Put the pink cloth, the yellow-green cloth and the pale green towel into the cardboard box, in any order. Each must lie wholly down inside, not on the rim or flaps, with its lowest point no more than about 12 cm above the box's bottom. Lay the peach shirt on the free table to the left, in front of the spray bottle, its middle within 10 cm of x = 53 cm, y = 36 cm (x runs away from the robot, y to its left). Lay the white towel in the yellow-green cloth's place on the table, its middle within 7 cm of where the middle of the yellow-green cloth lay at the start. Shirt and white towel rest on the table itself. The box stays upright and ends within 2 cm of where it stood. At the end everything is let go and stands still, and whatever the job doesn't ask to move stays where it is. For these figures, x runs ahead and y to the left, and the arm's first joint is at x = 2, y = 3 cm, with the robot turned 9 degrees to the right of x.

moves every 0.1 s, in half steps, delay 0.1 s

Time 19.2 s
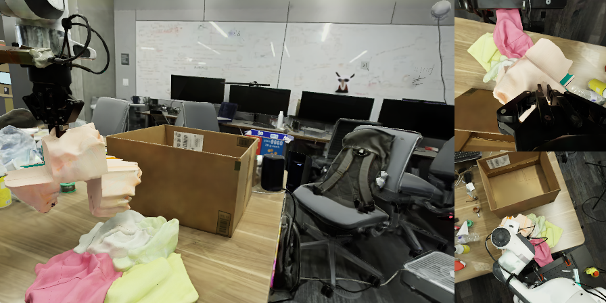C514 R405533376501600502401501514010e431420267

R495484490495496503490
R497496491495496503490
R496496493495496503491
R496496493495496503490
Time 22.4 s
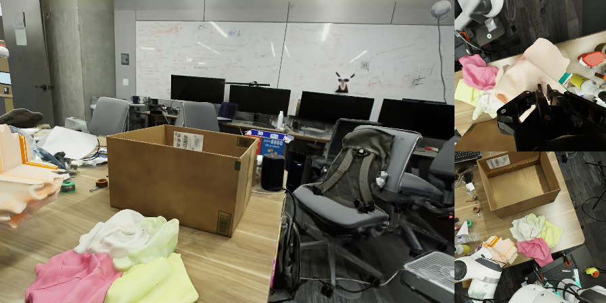C514 R357539369499600498416501555010e424425283

R477588514504506499491
R485590514506504500491
R488590511506504500491
R492584506505502497491
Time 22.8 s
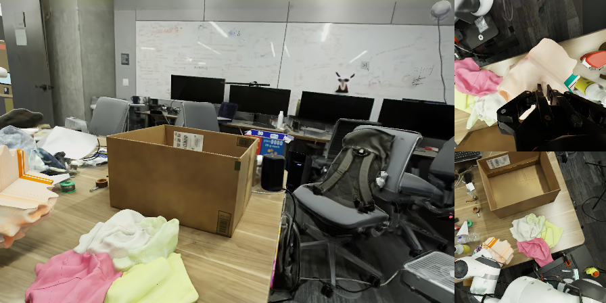C514 R354550371499600497418501557010e423428291

R494564500505502497491
R494556500505502497491
R494548500507502498491
R496544501507502498491
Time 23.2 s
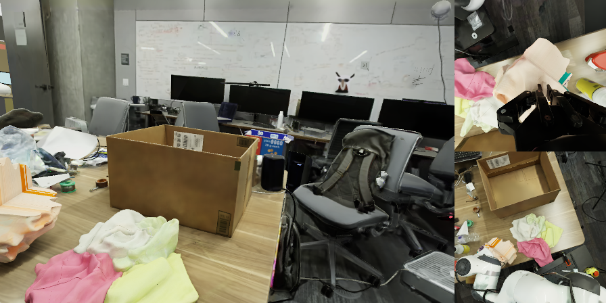C514 R354558371499600497418501557010e422431297

R496536501507502498491
R496534499506502500491
R496532499506502500491
R497534497507500498491
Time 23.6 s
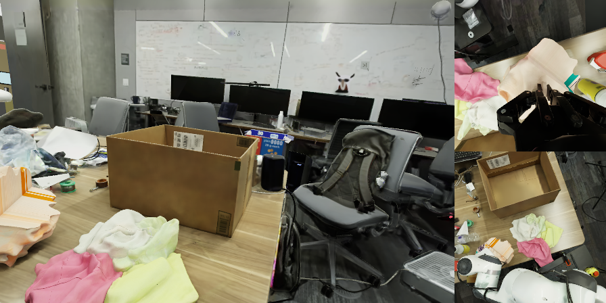C514 R353562371499600497418501557010e421432299

R497536497507500498491
R497538495507500498491
R497532495507502498491
R497526495507502498540
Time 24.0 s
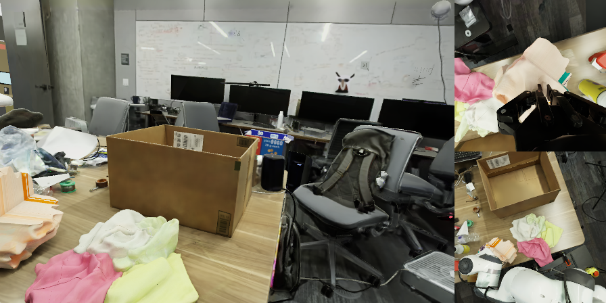C514 R353565372499600497418501557010e421433300

R497520495507502498540
R497518495507502498540
R497516495507502498537
R498516493504500499529
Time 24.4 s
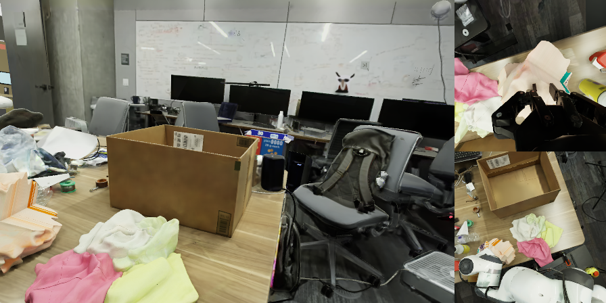C514 R353566372499600498418501557035e421434301

R500512494502500499519
R501506496500500500510
hold
hold
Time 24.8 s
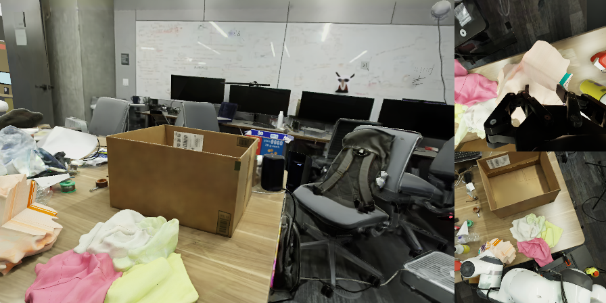C514 R353568371500600500418500557060e420434300

hold
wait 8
R499466502
R499432502
R502388499
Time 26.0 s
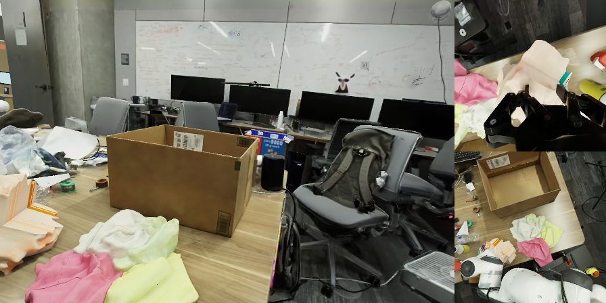C514 R353567371499600500418500558060e420433300

R511352493
R547354477499490496500
R580368464501484496500
R604420454499480496500
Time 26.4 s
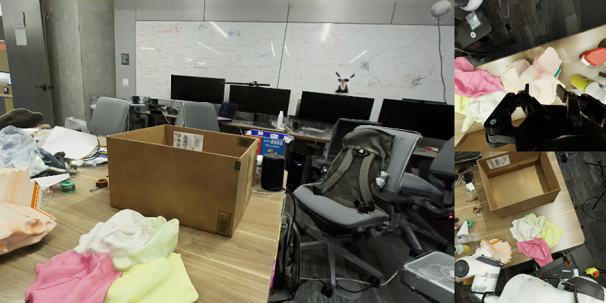C514 R354550373498600500418499557060e422428291

R616466447499480496500
R618500442499480496500
R588510451499486498500
R582512456500486500500
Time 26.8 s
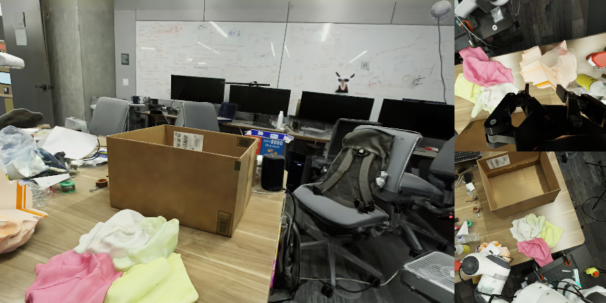C514 R368543368500600499413500549060e426423279

R583512460502486501500
R591514461502482501500
R574508468504486499500
R577508467504486499500
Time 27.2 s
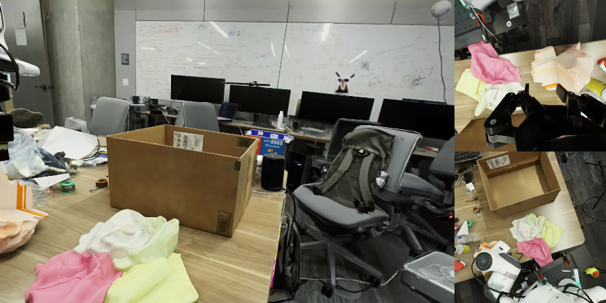C514 R379546364500600498410501543060e427422273

R579508465504486501500
R591512461504484501500
R574508468504486501500
R577510467504486501500
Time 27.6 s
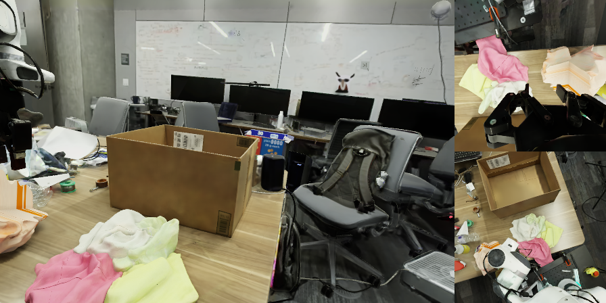C514 R390549360500600498407501536060e428421268

R577512467504486501500
R586518463504484501500
R569512471504488501500
R570518469504488501500
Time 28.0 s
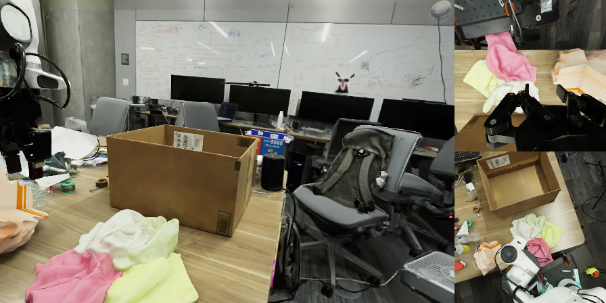C514 R401552357500600498405501530060e430420264

R572522469504488501500
R581528466504486501500
R565520472504488501500
R567526472504490501500
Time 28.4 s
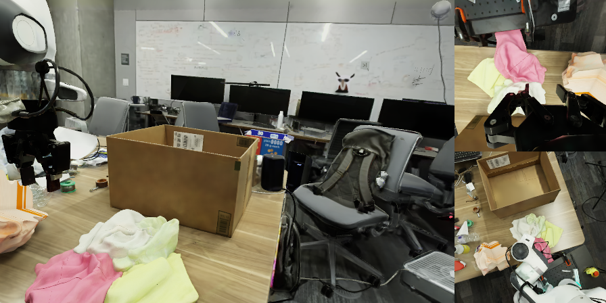C514 R411557353500600498403500525060e431420262

R567530472504490499500
R576540469502488499500
R560530474502490499500
R559538476502490499500
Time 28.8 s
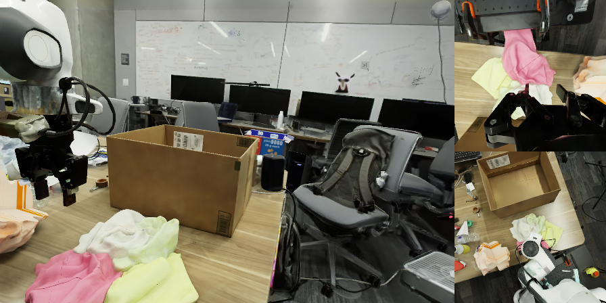C514 R421562350499600499402500521060e432420262

R554542481502492499500
R553548483502492499500
R551548484501492498500
R539538489501494498500
